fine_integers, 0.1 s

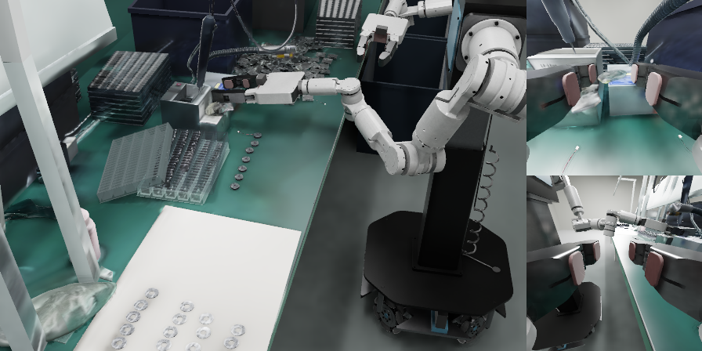R 319 -301 132, 18 97 -14, 98 -18 0, 69. L 802 -12 115, 97 -13 -19, -14 -99 -3, 82. Base. Camera 285 1895 1165, 15 -80 -58, -98 -19 0
31940,-30135,13190,-14573,-12096,-12577,6936,80182,-1186,11482,23702,-1952,19539,8166,0,0,0

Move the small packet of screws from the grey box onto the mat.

31945,-30153,13194,-14583,-12100,-12563,6916,80396,-1055,11277,23702,-1927,19517,8127,-1,19,0
